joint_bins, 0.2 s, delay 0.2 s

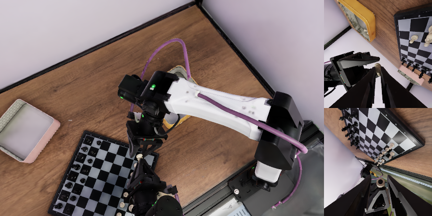R joints 32 112 93 -69 -45 48, 253 -2 151, -36 61 -71, -36 -79 -49, 33. L joints -72 79 43 -5 -42 100, 220 5 157, 82 -30 -48, -11 74 -66, 9. Camera 152 -9 750, 29 -19 -94, -52 -86 2

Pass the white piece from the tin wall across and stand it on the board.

115 127 131 122 130 134 100 130 122 137 89 142 108 2
